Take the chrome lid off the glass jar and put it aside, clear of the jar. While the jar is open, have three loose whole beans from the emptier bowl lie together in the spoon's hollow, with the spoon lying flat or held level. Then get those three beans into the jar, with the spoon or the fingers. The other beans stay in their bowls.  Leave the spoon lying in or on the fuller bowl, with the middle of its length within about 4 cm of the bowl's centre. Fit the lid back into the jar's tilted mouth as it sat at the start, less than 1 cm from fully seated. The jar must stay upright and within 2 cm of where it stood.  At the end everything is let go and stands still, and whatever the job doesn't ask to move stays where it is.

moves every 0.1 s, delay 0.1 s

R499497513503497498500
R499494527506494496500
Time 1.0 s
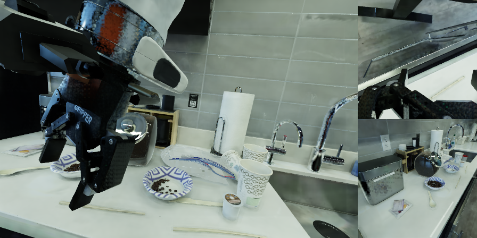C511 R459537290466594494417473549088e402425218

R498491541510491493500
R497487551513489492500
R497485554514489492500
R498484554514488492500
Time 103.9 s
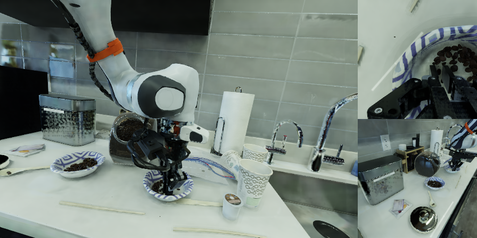C511 R496575340498600499450500587015e428442271

R502502502
R501502501
R501502500
hold
hold
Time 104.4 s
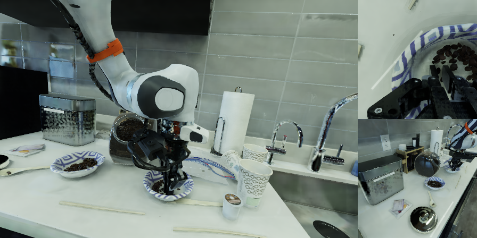C511 R496575340499600500450500587015e428442271

hold
R500502499500500500485
R500502499500500500485
R500502499499500500488
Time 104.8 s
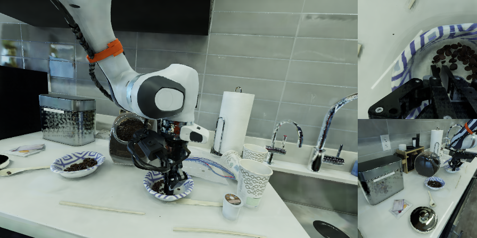C511 R496575341499600500450500587008e428442271

R499502498
R499502498
R499502498
R499502498
R499502498
R499502498
R499502498
R499502498
R499502498
R499501498
R499500498
R499499498
R499499498
R499497498
R499496498
R499492498
R499489498
R499489498
R499489498
R499489498
R499489498
R499489498
R499489498
R500491498
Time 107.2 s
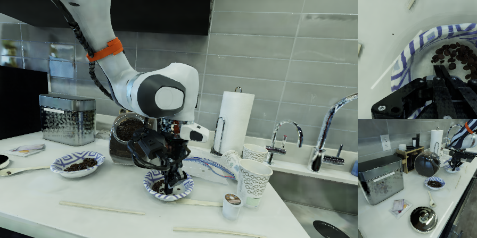C511 R496574341499600500450499587004e427442271

R501495499
R501499499
hold
R500503501
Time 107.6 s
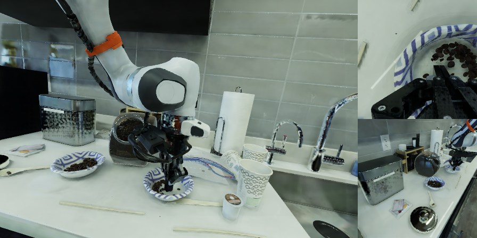C511 R496572340499600500450500586004e427441270

R500503501
R500503501
R501503501
R501503500
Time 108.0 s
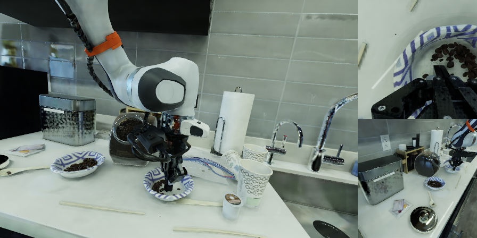C511 R496572340499600499450500587004e427441270

R501503500
R502502501
R502501501
R502500502
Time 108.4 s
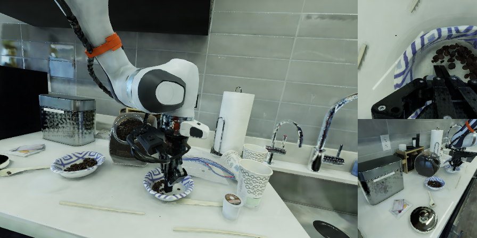C511 R496573340499600499450501587004e427441270

R502499502
R502499502
R501500502
hold
hold
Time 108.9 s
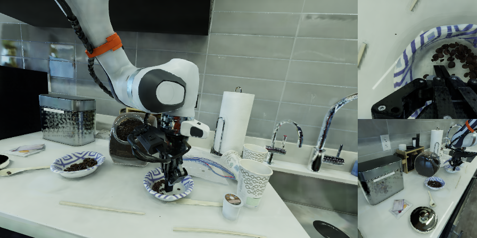C511 R496573340499600499450501587004e427441270

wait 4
R500486500
R500472500
R490458500
R478448498
R461457497
R450470495
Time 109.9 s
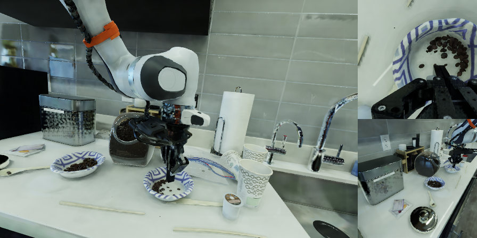C511 R495564343501600500450501587004e425439267

R442485492
R450494489
R451497489500499501496
R451498490
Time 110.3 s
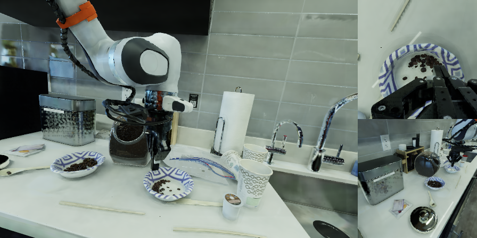C511 R482559344500600499450501587004e419434262

R447497492
R455497493
R453496494
R453496494
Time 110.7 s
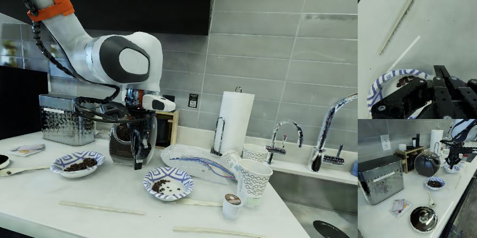C511 R470560344500600498450502586004e416432259

R449497494502499500496
R456497494
R455497494
R454497494
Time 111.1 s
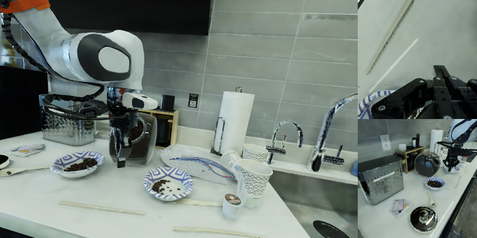C511 R457560345500600498449501586004e412430256

R450497494
R457497494
R456497494
R455497494
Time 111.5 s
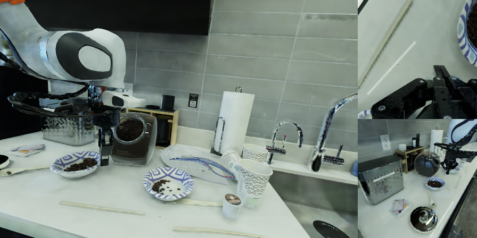C511 R445560345499600498449501586004e410429254

R452497494502499500496
R459497494
R458497494
R457498494
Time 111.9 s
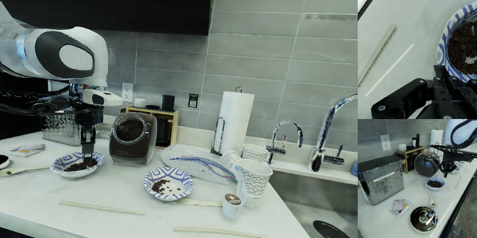C511 R432561346499600498448501585004e407428252

R453498494
R460498494
R459498494
R458498494501499500496
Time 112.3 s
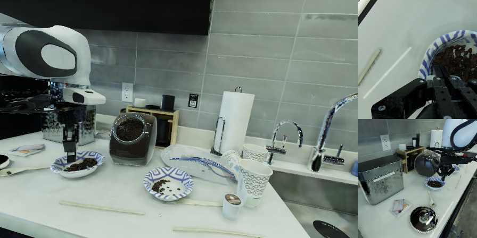C511 R420561346499600498448501585004e405428251

R454498494
R461498494
R460498494
R459498494
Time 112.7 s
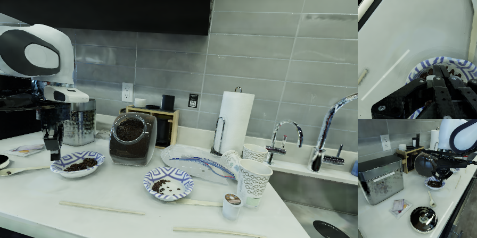C511 R407562347499600498447501585004e403428251

R455498495
R462498495
R461499495502499500496
R460500496
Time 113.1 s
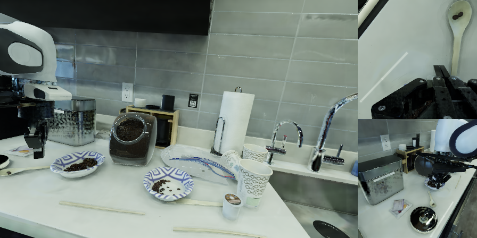C511 R395561347499600498447501585004e401428251

R458501497
R459505497
R464509498
R471511499
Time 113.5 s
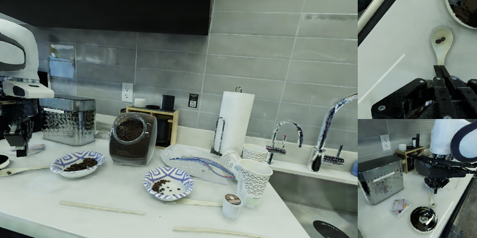C511 R383561347499600499446500584004e399428251

R482510500
R489512501
R495513501
R497513501
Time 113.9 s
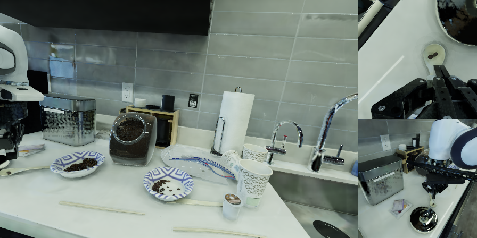C511 R377565346499600499446500584004e397429253

R497513501
R497512501
R497511500
R497511500
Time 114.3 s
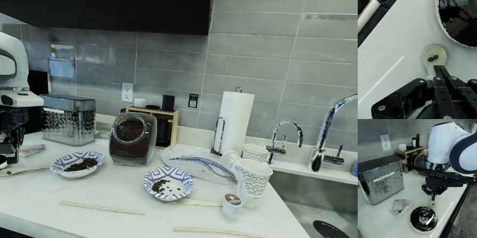C511 R377568347499600499446500584004e397430256

R497509500
R497506500
R497504500
R498501500
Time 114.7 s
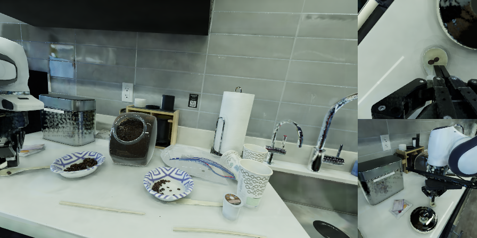C511 R377571347499600499446500584004e397430258

R498500500
R498500500501499500520
R498500500501499500520
R498500499500499500518
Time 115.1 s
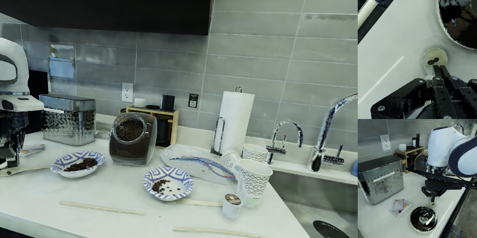C511 R377571347499600499446500584011e397430258

R499500499500500500508
R500501499
hold
hold
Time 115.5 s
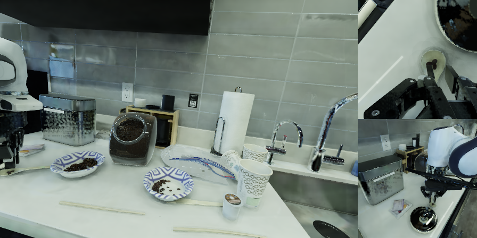C511 R376571347499600500446500584024e397430258

hold
hold
hold
hold
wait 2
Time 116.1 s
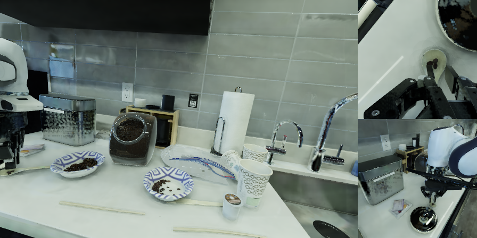C511 R376571347499600499446500584024e397430258

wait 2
R503489500499500502500
R506479502497499504500
R515479507494499509500
R519481509491498513500
R520486510490497514500
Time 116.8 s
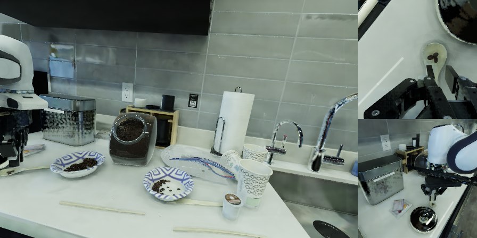C511 R379569348496600498447500585024e398430258

R517492510491497513500
R509500508493497511500
R502505507494497510500
R498507505494497509500
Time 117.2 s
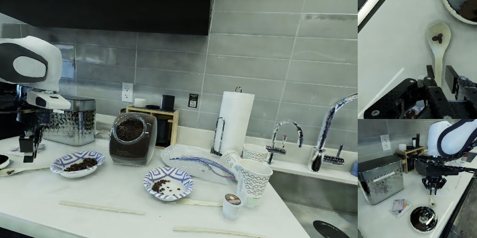C511 R386567350487599492447500585024e401431260

R497507504495497508500
R498506505495497508500
R499505504495498508500
R499503504496498507500
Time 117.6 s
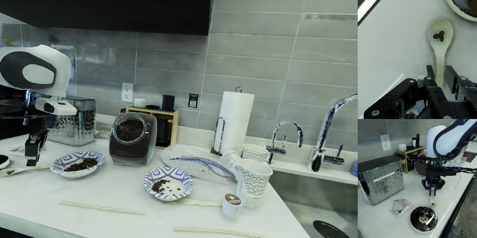C511 R387570351484598489446500584024e401433264

R498501504496498506500
R496498503497498506500
R495496502498498505500
R495495502498498505500
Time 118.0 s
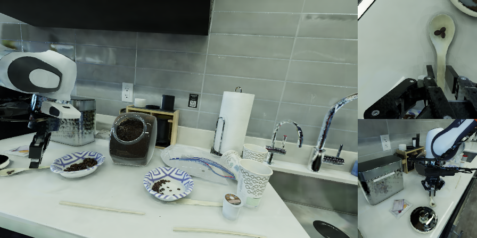C511 R388572352482598487446501584024e402434266

R495495501498498505500
R495495501498498505500
R496496502498498504500
R497497501
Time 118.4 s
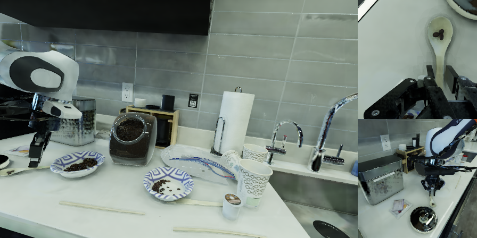C511 R387571352479597486445500584024e402434267

R498499501
R498501500
R498501499
R498501499
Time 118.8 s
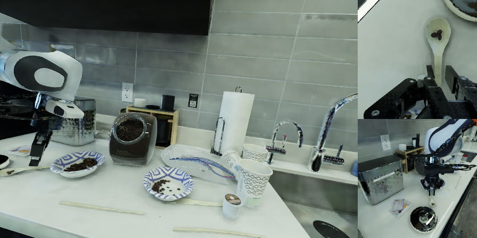C511 R387571352477596485444500583024e402434267

hold
hold
hold
hold
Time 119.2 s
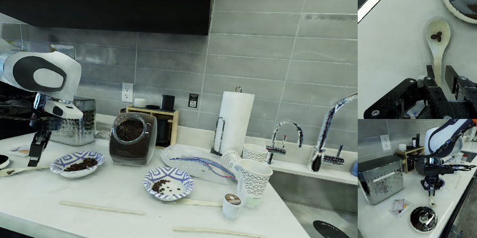C511 R386571352478596484444500583024e402435267

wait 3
R500503501501499500500
R500506501501497500500
R500507501501497500500
R500509502501497500500
R500511503
R500512503
R500513504
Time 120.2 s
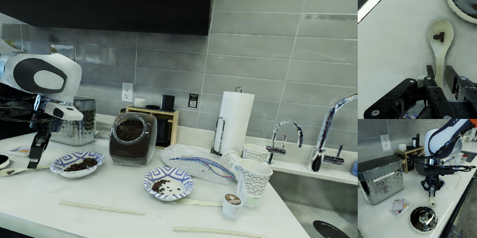C511 R386572351478596483443501582024e402435268

R500510505
R500508505
R500505506
R500504506
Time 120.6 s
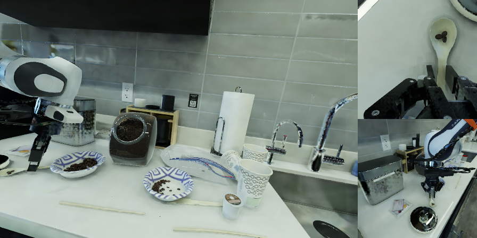C511 R386574351478596483443501582024e402436269

R500503506
R500503505
R499503504
R499503503
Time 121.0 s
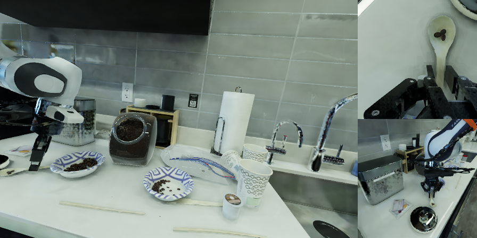C511 R387575352478596484442500582024e402436270

R499502501
hold
hold
hold
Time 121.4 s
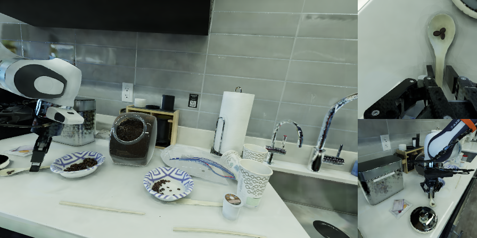C511 R386575353478596485442500581024e402436270

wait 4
R501499500500500500476
R501499500500500500476
R501499500500500500480
R501499500500500500489
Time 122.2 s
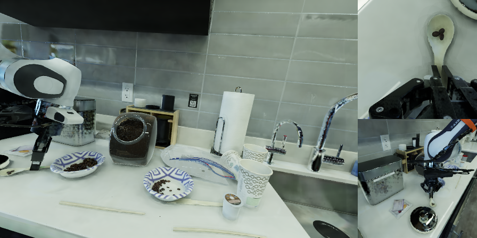C511 R386575353478596485442500581010e402436270

R501499499500500500490
R501499499499500500490
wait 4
R498491497
R495482496
R494473494
R494466492500501499490
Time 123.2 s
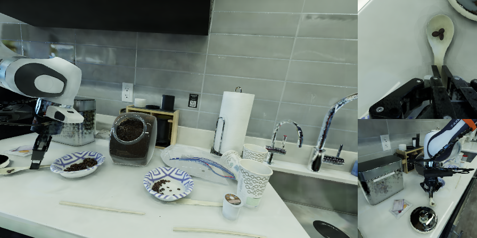C511 R386574353478596485441499581010e402436269

R497458491500504498490
R499453490500507497490
R517449490500512496490
R535447491500515496490
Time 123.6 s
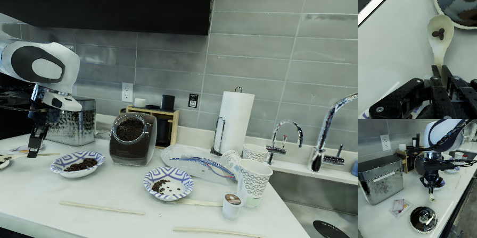C511 R384563353477596486443498582010e402432263

R548455491500520494490
R554464491500524493490
R539479490499519494490
R535485489499518494490
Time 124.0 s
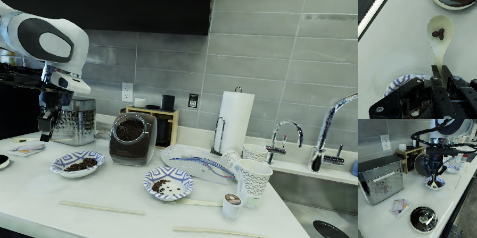C511 R396550354478597492459498591010e403429254

R535487490498518494490
R536486491499518494490
R542484492499519495490
R545482493499519495490
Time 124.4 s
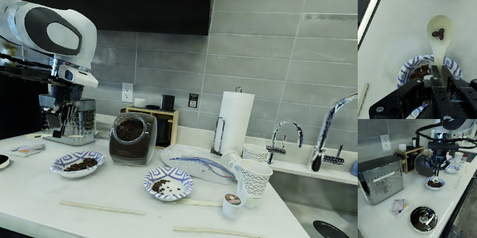C511 R406546354481598495474500597010e404428250

R546481493499520495490
R547481494499520494490
R547480496499521494490
R543482497499520495490
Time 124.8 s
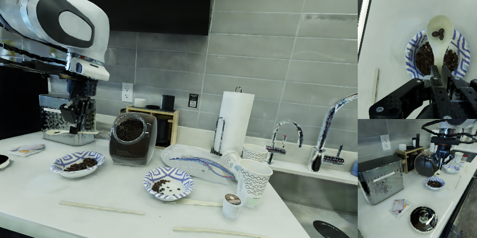C511 R420541354484599499492499600010e406427247

R543483498498519495490
R545484498498518495490
R546484498497518495490
R548485499497519495490
